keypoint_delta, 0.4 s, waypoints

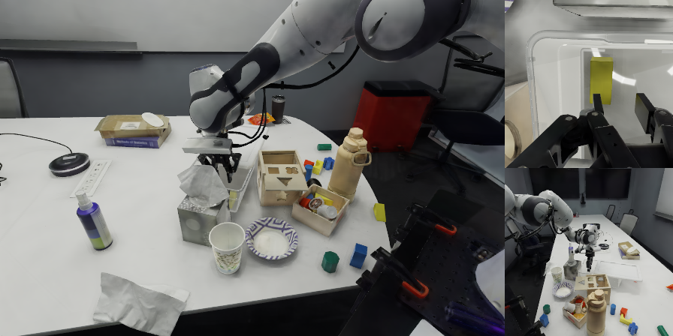R -78 509 669, 13 99 -6, -97 14 22, 38. Camera 609, 2 57 82, 100 -3 0

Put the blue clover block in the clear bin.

R526428501508503495470501513
